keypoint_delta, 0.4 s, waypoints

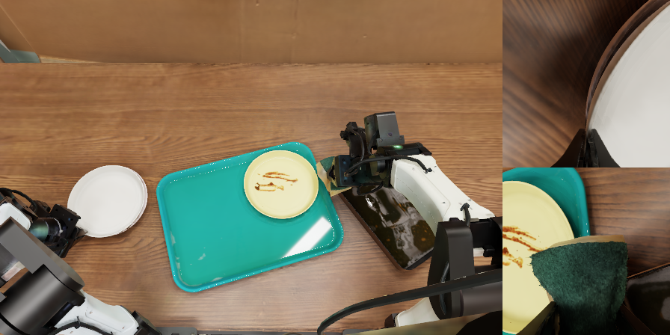R 193 823 383, -34 89 31, 94 31 14, 35. L -398 872 261, 19 94 28, 46 -33 82, 3. Camera 915, -1 90 44, 100 1 0

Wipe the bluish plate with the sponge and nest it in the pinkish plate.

R502497500502499502493497502 L498500503499500501503498509
